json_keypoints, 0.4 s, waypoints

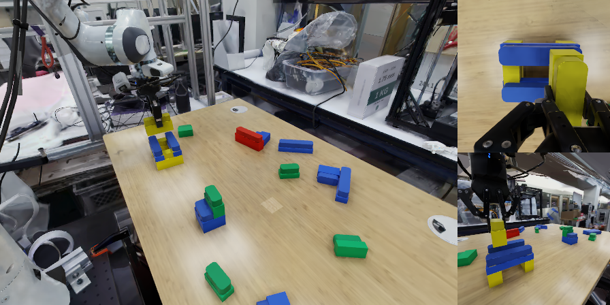R 415 401 144, 1 1 -100, 13 99 1, 31. Camera 224 -384 508, 44 71 -56, 83 -55 -5
{"arm": {"points": [414.1, 399.8, 263.9, 412.2, 375.1, 143.7, 418.7, 426.0, 144.1]}}

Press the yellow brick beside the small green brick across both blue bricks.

{"arm": {"points": [415.1, 419.0, 249.4, 413.3, 409.1, 129.4, 416.0, 429.1, 129.4]}}
